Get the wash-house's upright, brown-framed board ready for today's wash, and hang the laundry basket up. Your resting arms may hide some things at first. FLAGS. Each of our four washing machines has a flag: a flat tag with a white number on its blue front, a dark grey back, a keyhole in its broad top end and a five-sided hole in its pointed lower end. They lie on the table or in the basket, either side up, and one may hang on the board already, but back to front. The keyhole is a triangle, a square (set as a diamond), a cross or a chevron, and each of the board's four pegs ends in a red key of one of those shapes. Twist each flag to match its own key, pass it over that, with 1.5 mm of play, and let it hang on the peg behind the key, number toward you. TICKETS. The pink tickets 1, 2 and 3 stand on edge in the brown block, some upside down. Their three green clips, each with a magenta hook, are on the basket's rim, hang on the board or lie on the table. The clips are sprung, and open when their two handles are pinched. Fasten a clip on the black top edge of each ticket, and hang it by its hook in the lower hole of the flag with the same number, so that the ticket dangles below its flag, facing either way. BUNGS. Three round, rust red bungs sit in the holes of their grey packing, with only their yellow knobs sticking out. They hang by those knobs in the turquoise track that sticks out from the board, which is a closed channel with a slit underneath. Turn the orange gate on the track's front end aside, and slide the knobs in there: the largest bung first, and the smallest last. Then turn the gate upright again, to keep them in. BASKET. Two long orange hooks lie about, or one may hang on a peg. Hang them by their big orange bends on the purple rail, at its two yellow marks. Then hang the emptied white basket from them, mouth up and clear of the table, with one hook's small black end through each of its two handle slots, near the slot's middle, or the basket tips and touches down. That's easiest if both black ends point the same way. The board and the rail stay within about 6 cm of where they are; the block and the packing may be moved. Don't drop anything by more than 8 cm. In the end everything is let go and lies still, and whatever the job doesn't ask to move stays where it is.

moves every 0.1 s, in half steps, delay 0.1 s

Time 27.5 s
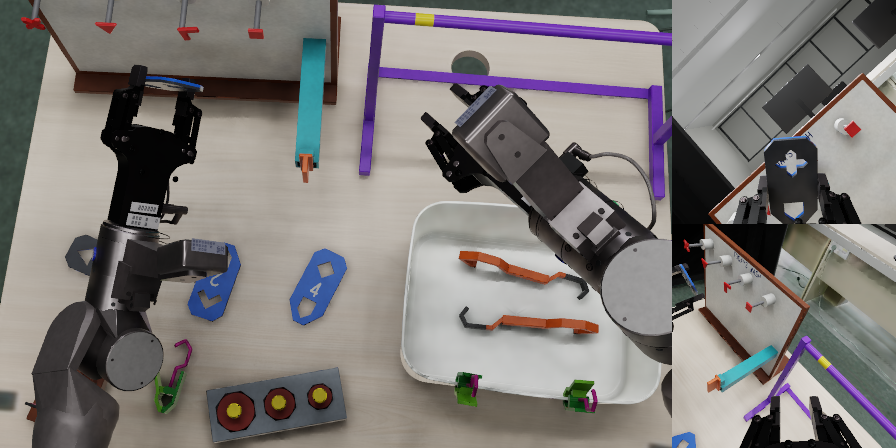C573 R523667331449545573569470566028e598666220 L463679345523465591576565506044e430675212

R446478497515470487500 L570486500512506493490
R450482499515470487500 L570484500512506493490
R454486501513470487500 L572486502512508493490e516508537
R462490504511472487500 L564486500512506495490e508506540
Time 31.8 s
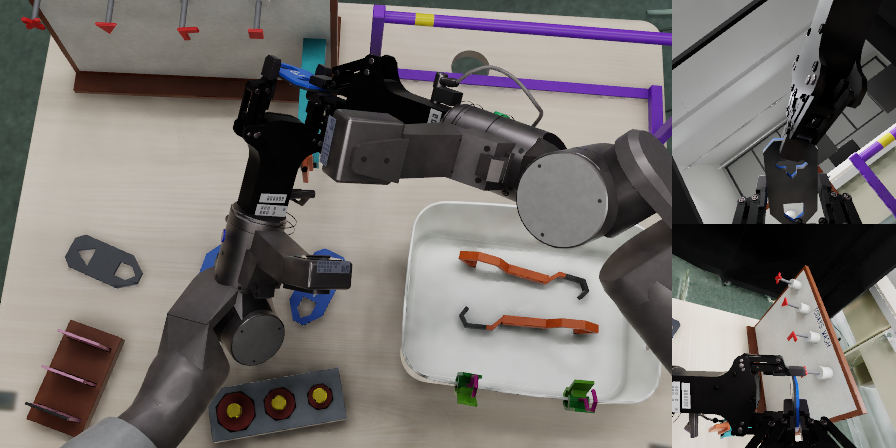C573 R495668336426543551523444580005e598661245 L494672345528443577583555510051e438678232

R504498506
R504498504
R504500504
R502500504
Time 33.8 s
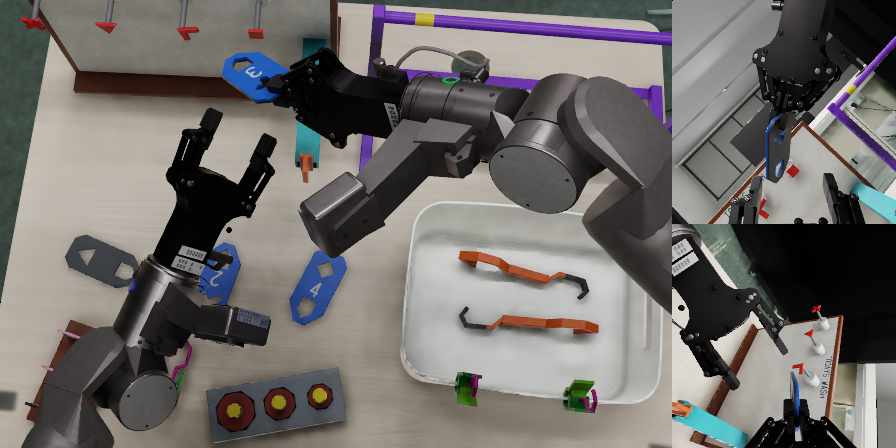C573 R486669336420547537472416546005e598653258 L479680332545469584569571489057e412669214

R476506499521476485496 L466494496491504511500
R476504501521476485496 L468494494491504511500
R474504500523474485496 L466496496491504513500
R476504501523474483496 L468494496491506511500
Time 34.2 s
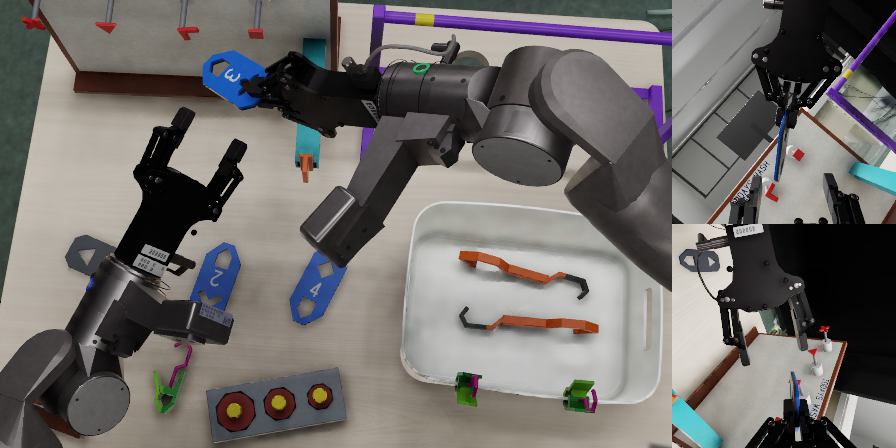C573 R482671336419551530455414525005e595650264 L473679331550480584563575481057e403663211

R474506500523476483496 L466494498491504511500
R474504500523476483496 L466492498491504513500
R474504498521476483496 L468492498491504513500
R474502500523476483496 L468492498491506511500
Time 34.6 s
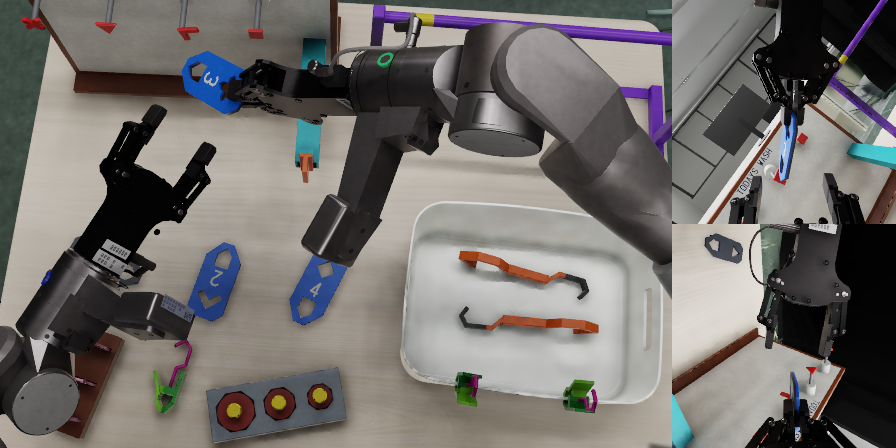C573 R477672336421556525442419501005e591646270 L466678331553490584557578474057e395656210

R474504500523476483496 L468494500489506511500
R474504500521476483496 L468494502489506513500
R476504499521476481496 L470494502489506513500
R476502499521474481496 L470494502489506515500
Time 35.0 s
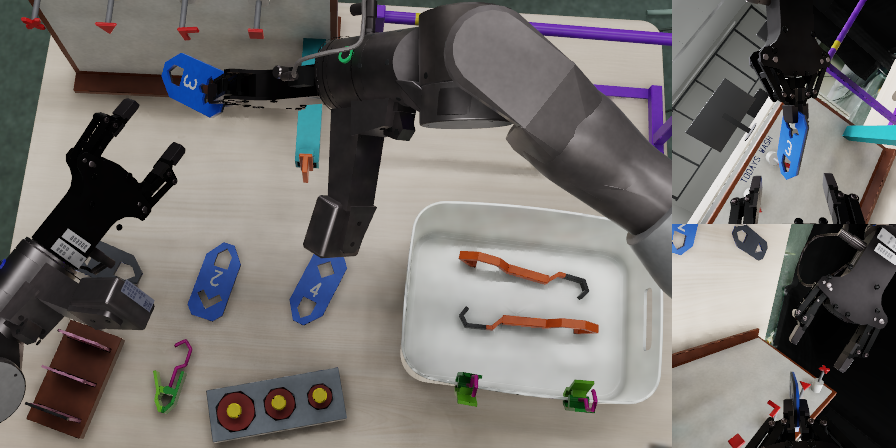C573 R473673336425563522434429478005e586642276 L459677331557501582550579465057e387647211

R474502500521474481496 L472494504489506515500
R476502501521476481496 L474494504489506515500e474458506
R476504499521474481496 L480496503487506513500e478462505
R478504499519474483496 L482496505489504513500
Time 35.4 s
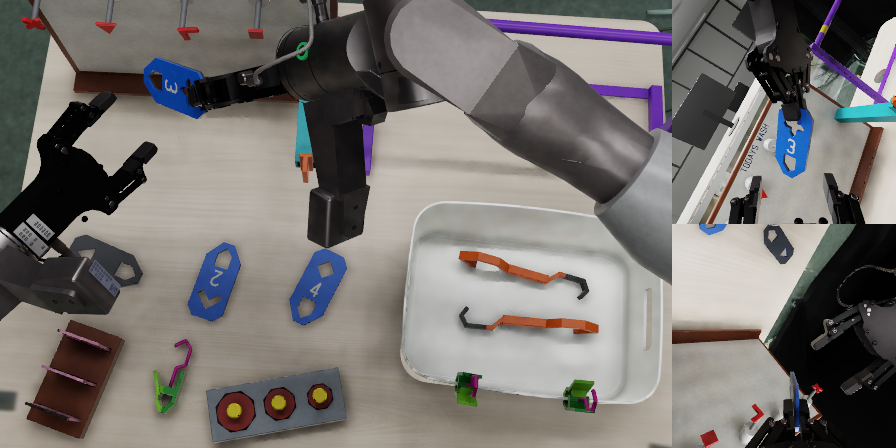C573 R468674336431570519431444455005e580637281 L454677332560514579541580456057e381638212

R486502499511486489496 L490496505494502508500
R488502501509486489496 L496498504494504506500
R486506501511482487496e483458521 L496502504490504509500
R484502501511482489496e485450523 L496498506493504510500
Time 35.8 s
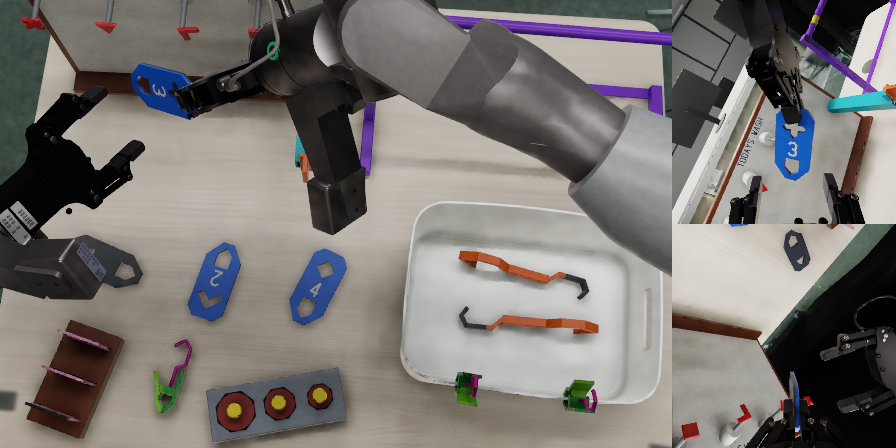C573 R465675336435574516433454441005e575632284 L452677333560522577535579450057e378633214

R490504505513482487496 L500498504492504508500
R490506503513480487496 L502500506492504508500
R488504499511482489496 L504502506492504508500
R494502500506490494496e489466511 L502498506496502504500
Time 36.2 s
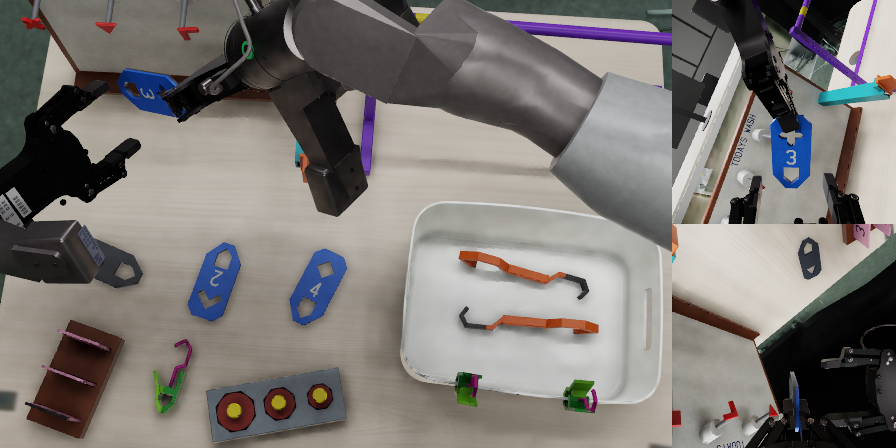C573 R463676337439578515439466429005e572625288 L451677334560531574529578444057e376630217

Re496474506 L502496502
R502502504
hold
hold
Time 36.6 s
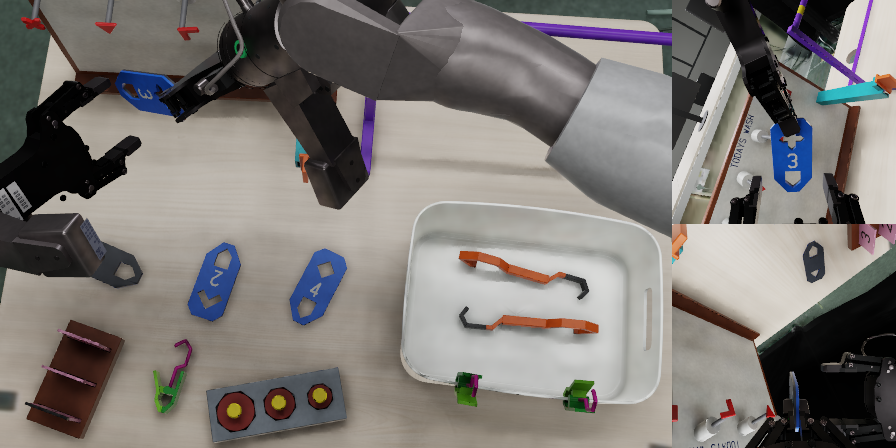C573 R463676337440579514440468427005e571621289 L452677334560532573528578443057e376629218

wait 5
L511508513
L519514523500498500500
L521514525
L515506515
L511504513
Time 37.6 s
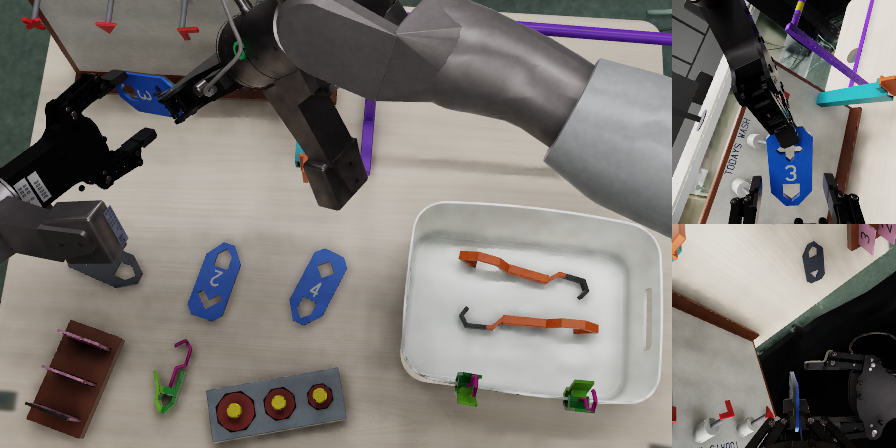C573 R463676337440579514440468427005e570621289 L455679338560532573528578443057e377634221

L509506514
L509506514
L509504512
L509504512
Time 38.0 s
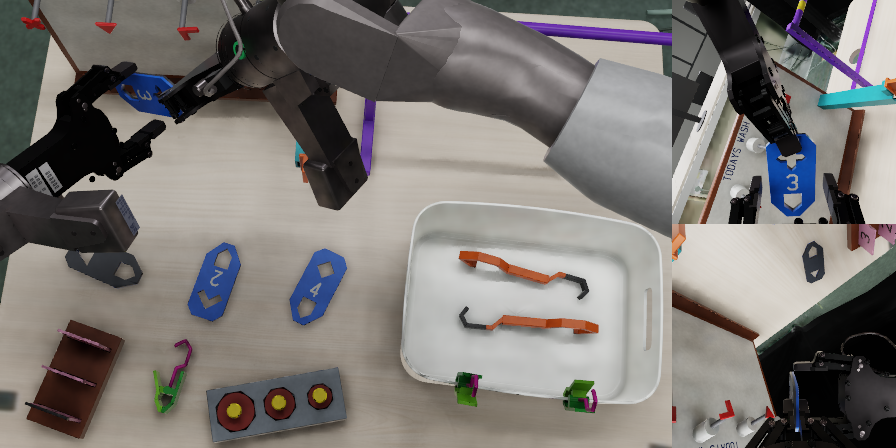C573 R463676337440579514440468427005e570621289 L457680340560532573528578444057e379638222

L509506512
L509506512
L506504508
L502502504500498500475
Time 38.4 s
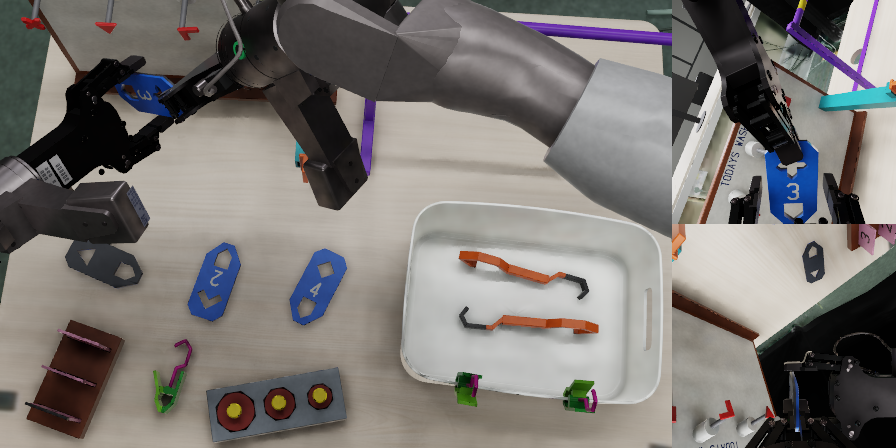C573 R463676337440579514440468427005e570621289 L458681342560532574528578444057e380640224

L500502500500498500475
L502500498500500498483
L504498498500500498489
L504498500500500500489
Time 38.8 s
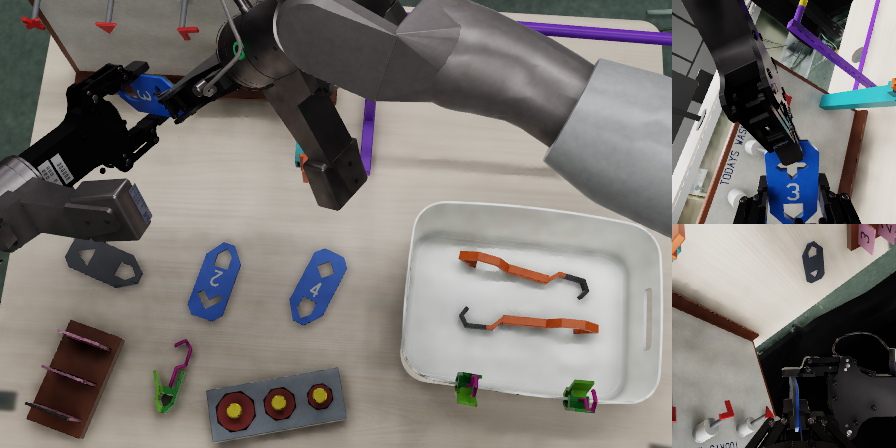C573 R463676337440579514440468427005e570621289 L458682343559532574528578444044e381641224

L502498500500500500489
hold
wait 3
R500500500500500500522
R500500500500500500522
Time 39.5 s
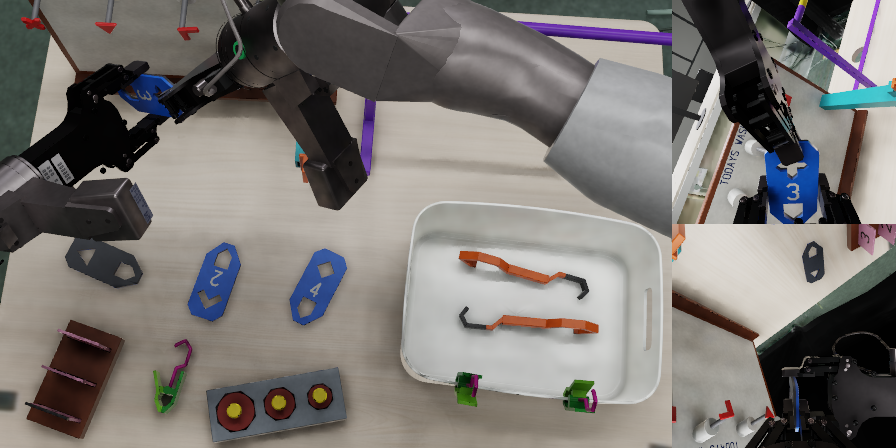C573 R463676337440579514440468427007e570621289 L458681342559532574528578444044e381641224

R500500500500500500517
L496504502
L496504502
L498504500
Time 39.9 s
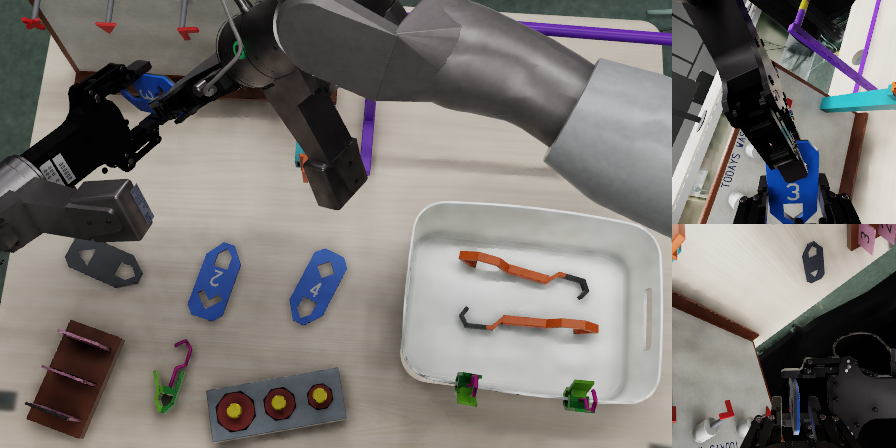C573 R463676337440579514440468427026e570621289 L459681342559532574528578444044e381641224

hold
R510486497
R522472495
R528464496
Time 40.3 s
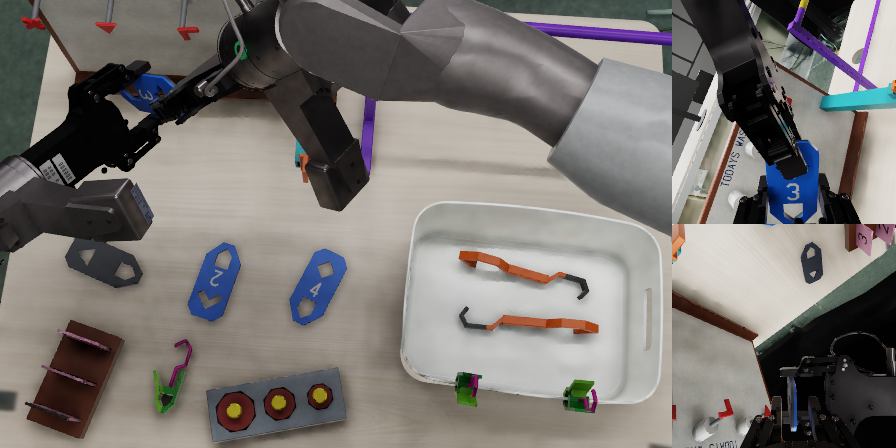C573 R464675336440579514440467427026e572620289 L459681342559532574528578444044e381641224

R528464496e530456502
R518478499e520454503 L472504508506488494490
R512492507 L445510515511478485490
R504500502 L431518516511474485490
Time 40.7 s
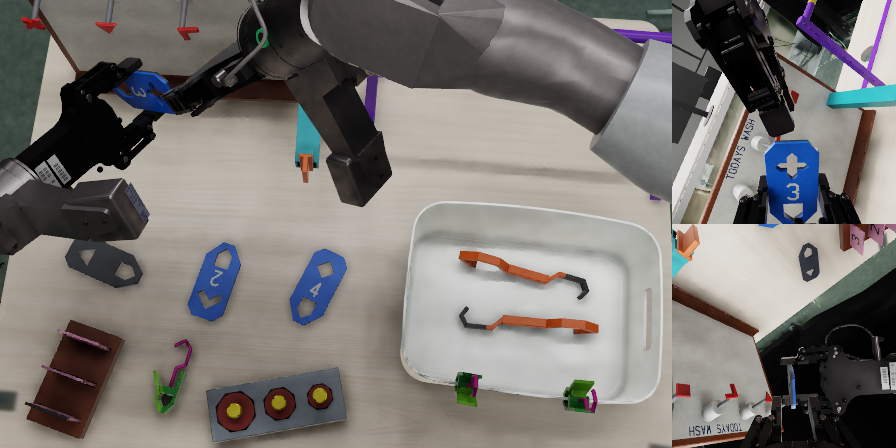C573 R467669335440579514440467427026e576614289 L455681344556527578534578448044e381642222

L429518514509474487490
Re500478502 L431514512509474487490
Re500472502 L431514514509474487490
R504500504 L433514514509474489490
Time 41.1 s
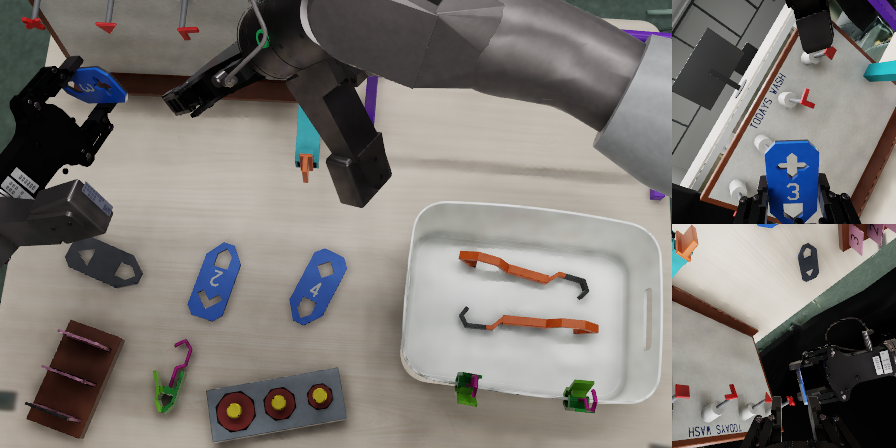C573 R467669335440579514440467427026e576612289 L441684347543516589550578462044e385647217

L431514516509472489490
L435512520509470487490
L441510523509470487490
Re500476502 L463504518508480492490e532534496
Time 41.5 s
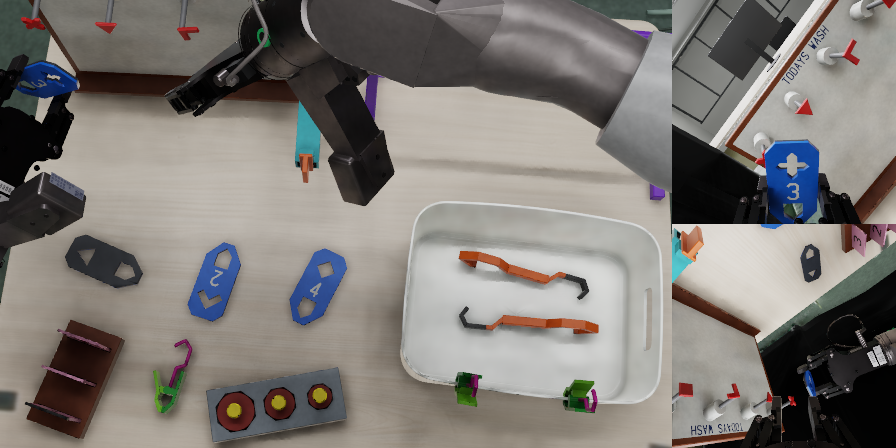C573 R468669335440579514440468426026e576611289 L428687350524507597563575479044e391653214

Re500474502 L477502521508480494490
L480498527508476492490
L487498525506478492490
L495498522504490496490
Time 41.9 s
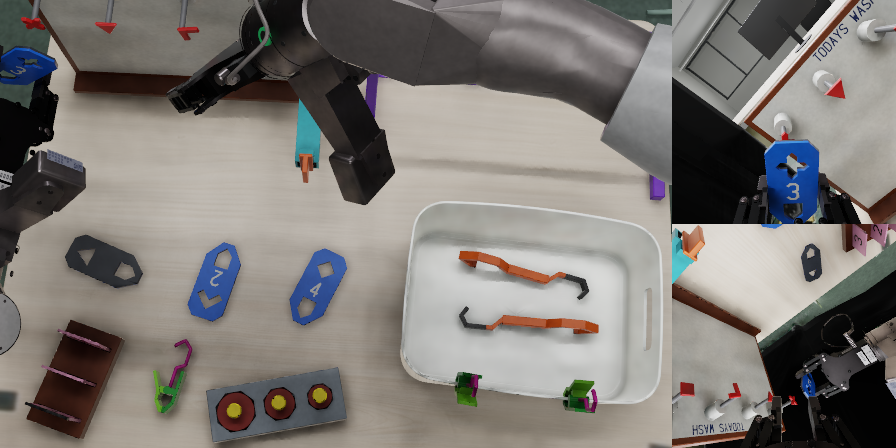C573 R468669336440579514440468427026e576608290 L422688354509502600569572493044e398660215

L501498520
L501496518
Re498482500 L501496516
Re498482500 L501498516
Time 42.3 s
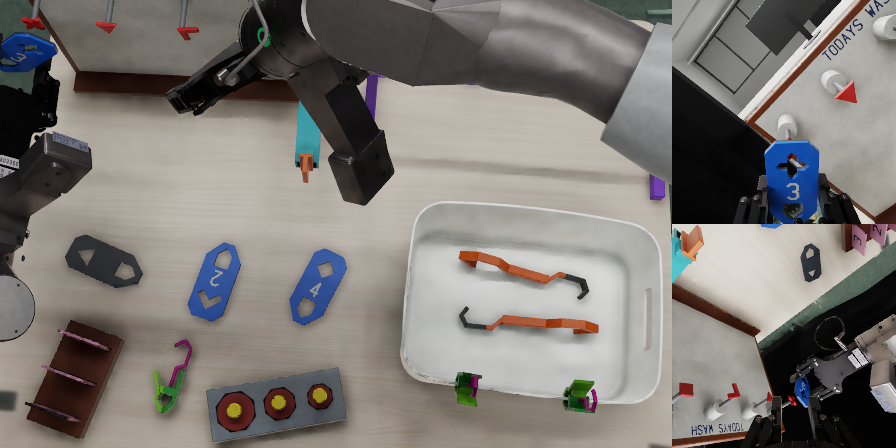C573 R468669336440579514440467427026e576608290 L422688358506501600570571495044e400663217

L501498514
L501498514
L501498510
L500498504
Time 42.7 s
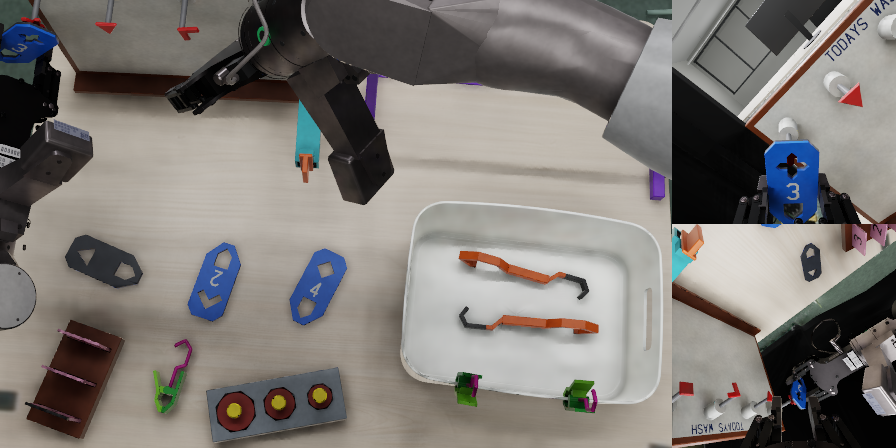C573 R468669336440579514440468427026e576606290 L422688360506500600570571495044e401664219

hold
hold
hold
hold
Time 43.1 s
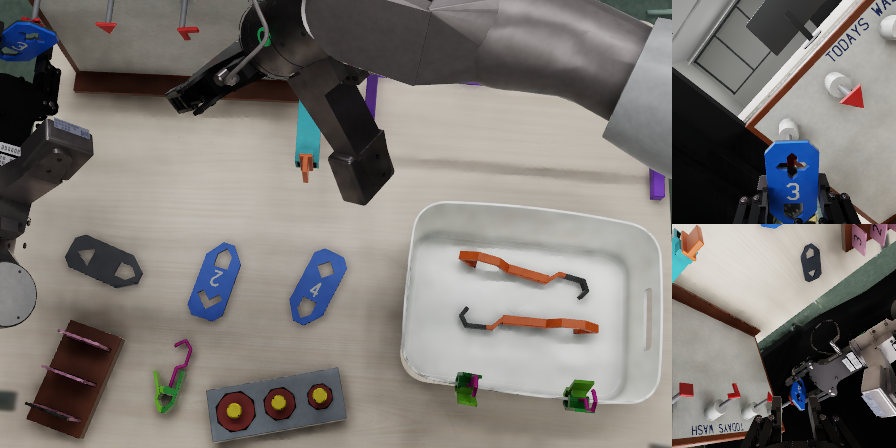C573 R468669336440579514440468427026e576606290 L422688361506500600570571495044e401664220

hold
L500500504
L500500506500498500490
L500500508
L500500508500498502490
L499500510
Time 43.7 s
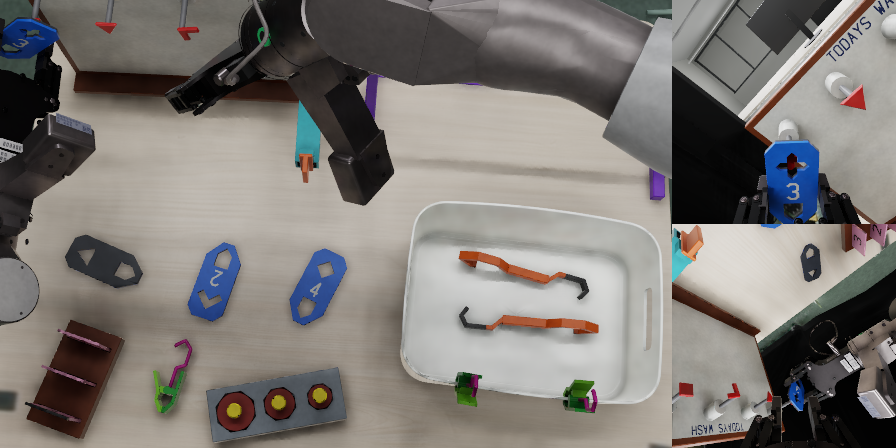C573 R468669336440579514440468427026e576605290 L422688362505501600570572496044e401664220

L501500510
L501498512
L501500512
L500500506
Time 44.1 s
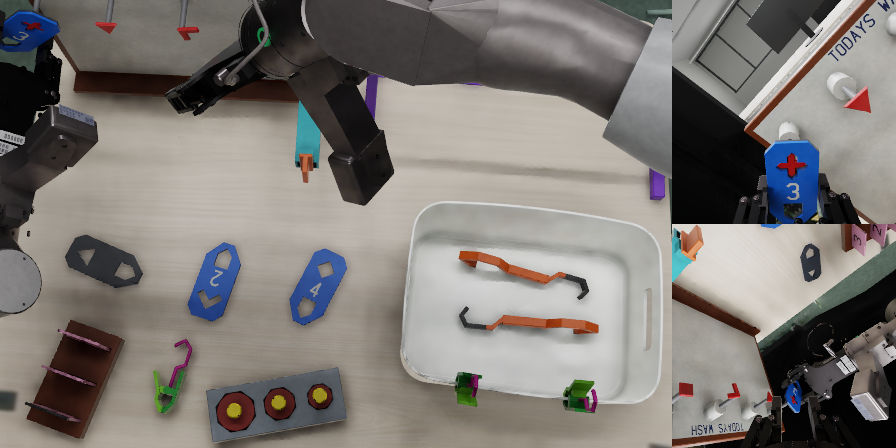C573 R468669336440579514440468427026e576605290 L422688364505501600569572496044e402665222

hold
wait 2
L502500508
L503500514
L505500512499500484490
